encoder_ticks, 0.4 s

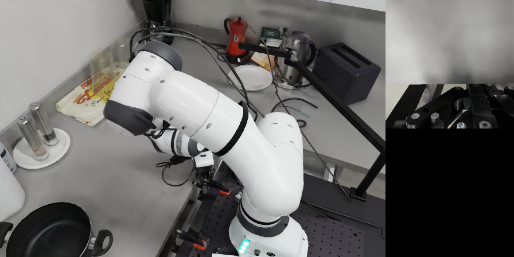R joints 11 59 -34 -136 77 139 100, 222 -179 -48, -24 27 -93, -24 -95 -21, 0. Camera -7 456 984, 29 -64 -71, -91 -41 0
2174,2721,1663,497,2922,3626,3183,0

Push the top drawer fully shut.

2149,2771,1645,540,2956,3727,3063,0
